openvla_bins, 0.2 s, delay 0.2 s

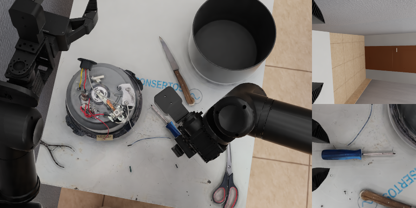R 81 96 975, -6 16 99, 77 -62 14, 45. L -173 -244 801, 28 -85 45, 96 29 -6, 94. Camera 1023, 0 -21 -98

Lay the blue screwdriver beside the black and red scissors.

125 126 129 129 127 122 118 128 128 128 128 128 128 255
